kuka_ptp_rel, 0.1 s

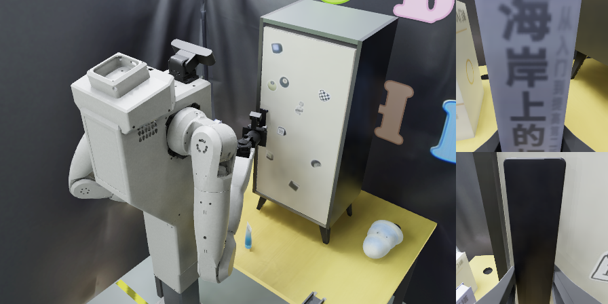R joints 19 -12 18 143 -7 -36 -9, 444 -85 510, 96 27 -8, 27 -96 0, 31. L joints -26 24 -24 -96 10 -26 -19, 409 169 137, 99 -14 -1, -14 -99 0, 34. Camera -845 -986 1461, 63 53 -56, 64 -77 0

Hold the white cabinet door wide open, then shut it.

R: PTP_REL {A1 0.06, A2 -0.21, A3 0.21, A4 0.15, A5 0.17, A6 -0.02, A7 0.21}
R: GRIP(0.0)
L: GRIP(0.0)
